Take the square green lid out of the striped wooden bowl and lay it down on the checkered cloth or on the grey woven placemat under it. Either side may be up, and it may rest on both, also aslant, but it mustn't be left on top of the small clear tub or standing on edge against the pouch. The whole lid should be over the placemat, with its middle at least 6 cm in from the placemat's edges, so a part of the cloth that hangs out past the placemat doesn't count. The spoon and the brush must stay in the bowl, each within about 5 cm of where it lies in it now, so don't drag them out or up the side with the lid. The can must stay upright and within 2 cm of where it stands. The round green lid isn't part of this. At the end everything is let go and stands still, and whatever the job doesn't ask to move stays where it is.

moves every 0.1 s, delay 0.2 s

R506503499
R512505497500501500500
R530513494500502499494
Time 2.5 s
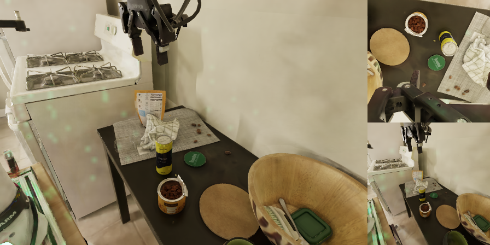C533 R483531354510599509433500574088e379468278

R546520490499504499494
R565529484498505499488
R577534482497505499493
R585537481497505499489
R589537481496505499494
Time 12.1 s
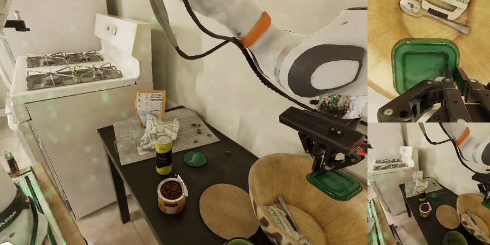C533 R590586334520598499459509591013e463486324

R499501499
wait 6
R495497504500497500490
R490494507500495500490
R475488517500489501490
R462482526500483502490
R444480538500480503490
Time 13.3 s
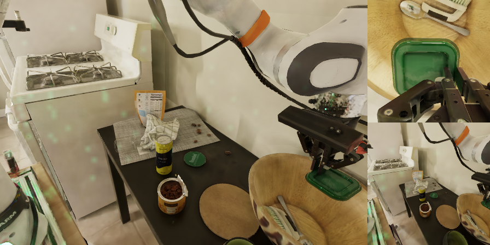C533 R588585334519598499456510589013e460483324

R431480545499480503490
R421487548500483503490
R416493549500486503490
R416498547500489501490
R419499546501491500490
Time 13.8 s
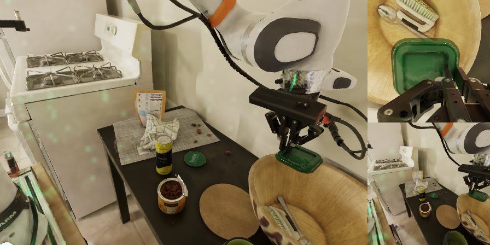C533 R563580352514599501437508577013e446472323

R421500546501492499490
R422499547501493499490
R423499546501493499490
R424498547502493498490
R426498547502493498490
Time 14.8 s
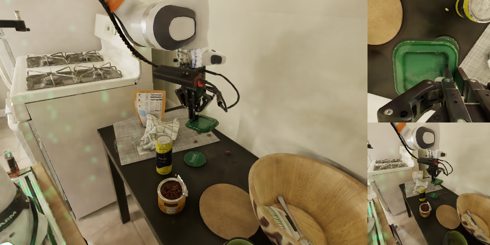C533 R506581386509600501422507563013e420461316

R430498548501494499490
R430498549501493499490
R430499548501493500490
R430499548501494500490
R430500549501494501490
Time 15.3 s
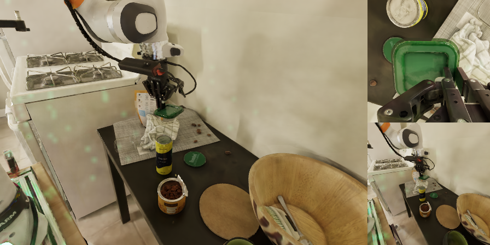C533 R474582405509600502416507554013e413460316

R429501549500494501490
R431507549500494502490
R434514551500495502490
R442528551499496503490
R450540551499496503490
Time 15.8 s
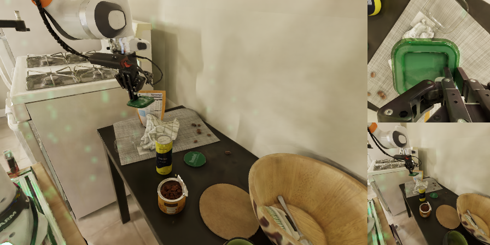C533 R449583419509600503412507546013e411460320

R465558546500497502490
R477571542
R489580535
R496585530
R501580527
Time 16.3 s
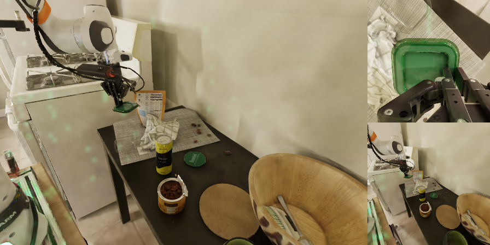C533 R434601429508600501409507542013e415465334

R503574525
R503557523
R502543521
R502529520
R502521518
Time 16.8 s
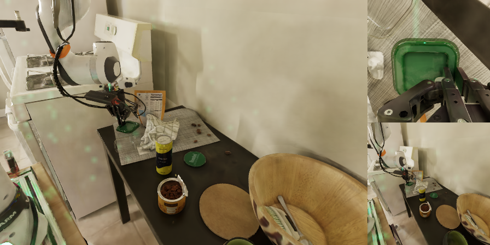C533 R434626432506600500409506542013e422475351

R502513516
R501509515
R501506514
R501505513
R502505513
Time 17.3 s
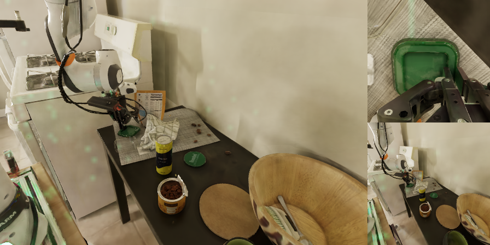C533 R434630433506600500409506542013e423479356

R502505512
R501505510
R500504507
R500503504
R500502502
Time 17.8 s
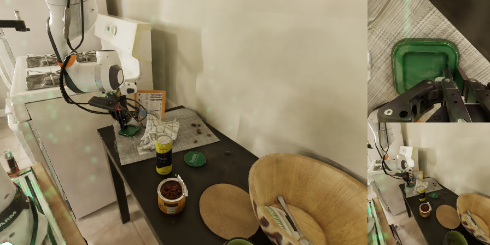C533 R434630436507600502410505543013e423480357

R500502500
R500502499
R500501499500500500518
R500501499500500500518
R500500499500500500518
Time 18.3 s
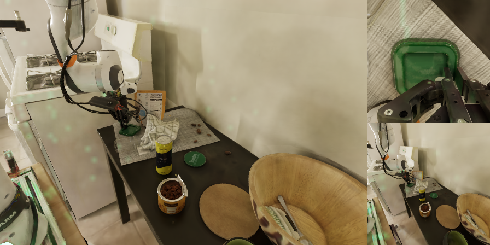C533 R434631436507600503410505543017e423480357

R500499499500500500509
R501494498
R501491498
R501482498
R501474498
R498456495499500500512
R494440491499500500512
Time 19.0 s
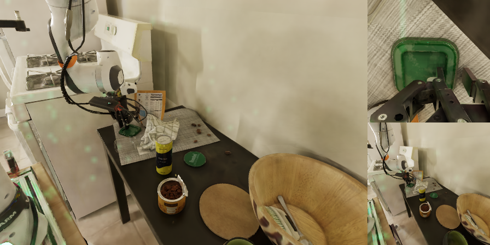C533 R434630437507600504410505543031e422479356

R491431487498499501523
R489428482498499501514
R490441478497498501517
R492455476497498501508
R494472477497498502500
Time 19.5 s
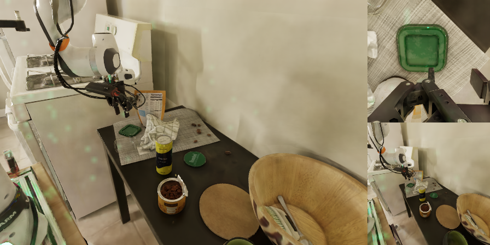C533 R432610439508600505410505544058e419472348

R496484480497498502500
R497490482497498502500
R497492484497498502500
R497492485497498502500
R497491485497498502500
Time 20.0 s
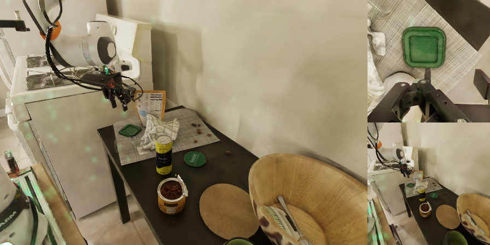C533 R432607437508600504410505544060e417469342

R498491488498498501500
R499492491
R499495494
R499498497
hold
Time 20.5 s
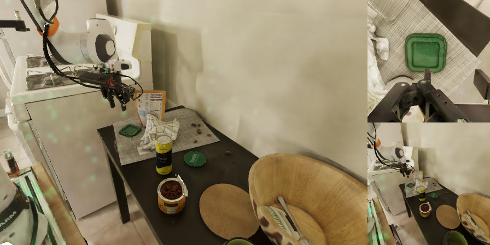C533 R431604434507600503410505542060e416468340

R500502502
R501502502
R501502503
R501502503
R500502503
R500502503
R500502503
R500502503
R500502503
R500501503
R501501503
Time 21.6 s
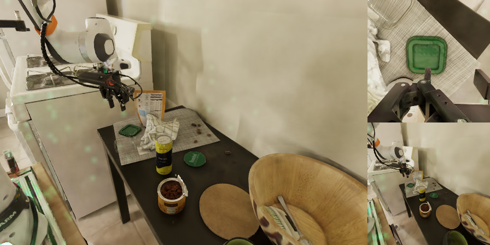C533 R431604433507600502409505542060e416467339

R501500503
hold
hold
hold
hold
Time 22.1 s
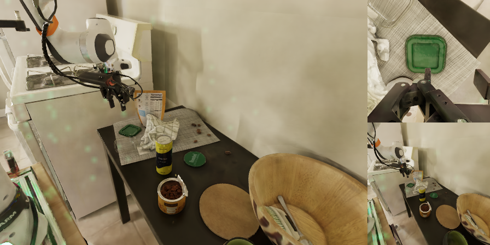C533 R431605434506600502410505542060e416467340

hold
hold
hold
hold
hold
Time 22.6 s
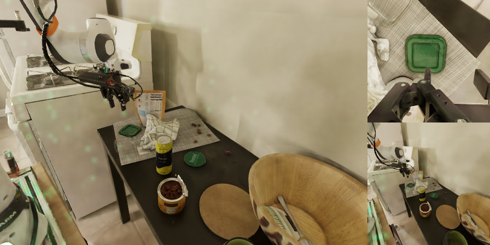C533 R431605434506600502410505542060e416467340

hold
hold
hold
hold
hold
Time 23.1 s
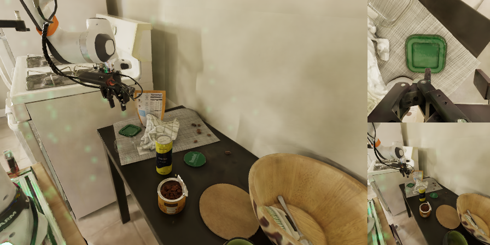C533 R431605434506600502410505542060e416467340

hold
hold
hold
hold
hold
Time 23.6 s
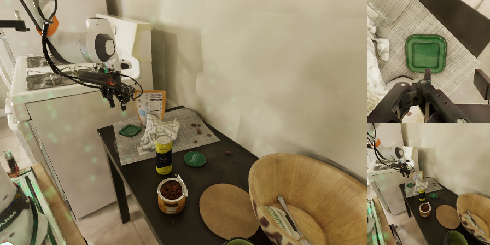C533 R431605434506600502410505542060e416467340

done
